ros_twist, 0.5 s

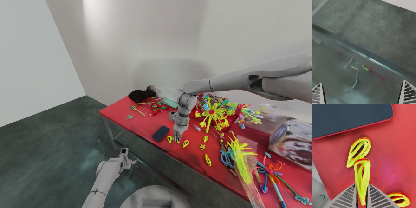R 477 -128 56, 0 0 -100, 63 -78 0, 14. L 438 245 -195, 50 3 -87, 2 -100 -2, 119. Base. Camera 46 28 646, 83 1 -55, 3 -100 3

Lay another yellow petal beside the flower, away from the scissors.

right_twist: {linear: {x: 0.002, y: 0.004, z: 0.002}, angular: {x: 0.00, y: 0.00, z: 0.00}}
right_gripper: {position: 0.011}
left_twist: {linear: {x: 0.000, y: 0.000, z: 0.000}, angular: {x: 0.00, y: 0.00, z: 0.00}}
left_gripper: {position: 0.119}
cmd_vel: {linear: {x: 0.000, y: 0.000}, angular: {z: 0.000}}
